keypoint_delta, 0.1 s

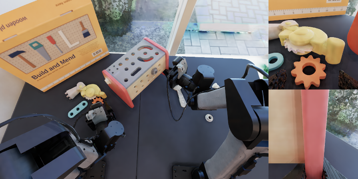R 128 551 338, -68 24 69, 71 0 70, 13. L -175 582 164, -33 32 89, 94 1 35, 66. Camera 614, -2 92 39, 100 3 0

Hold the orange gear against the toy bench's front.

R499513492512503511494503492 L497499506501502498509504504
